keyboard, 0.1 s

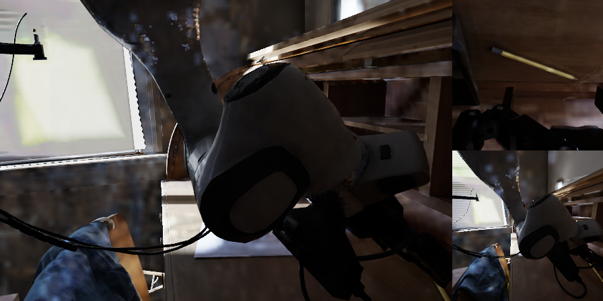R 245 247 381, 64 73 21, -30 -2 95, 83. Camera 322, -1 21 98, 100 5 0

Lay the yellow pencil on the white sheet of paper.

-
